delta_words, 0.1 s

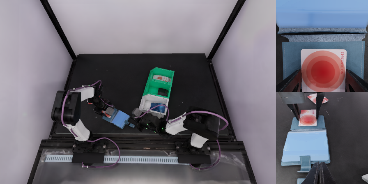R -46 890 347, -75 45 48, 54 0 84, 0. L -222 948 412, 31 94 -13, -49 4 -87, 53. Camera 965, -1 86 51, 100 2 0

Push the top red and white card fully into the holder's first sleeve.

R left 5 down 1 near 6 tipaway 1 ccw 2 tipleft 1 L right 0 close 5
